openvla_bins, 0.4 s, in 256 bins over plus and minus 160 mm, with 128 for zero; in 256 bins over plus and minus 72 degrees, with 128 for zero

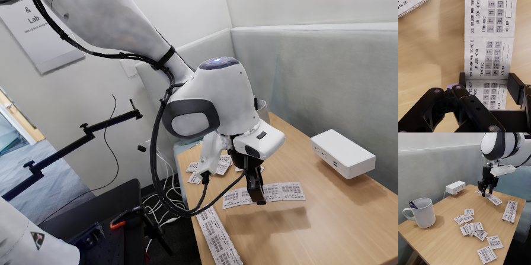R 154 152 522, 36 80 48, 15 -56 82, 54. Camera 503, -37 -79 -49

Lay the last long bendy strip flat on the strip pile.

96 144 126 106 80 97 110
